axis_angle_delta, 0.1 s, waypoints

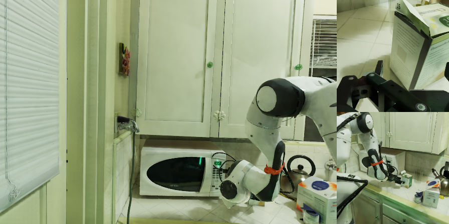R 558 -272 51, 40 -82 -40, -90 -45 2, 89. Camera -86 509 516, 91 -42 -5, -41 -91 4

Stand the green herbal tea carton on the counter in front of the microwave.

position: 0.2 -0.1 -0.1; rotation: 0.70 -0.61 0.37 1.0; gripper: 8.8
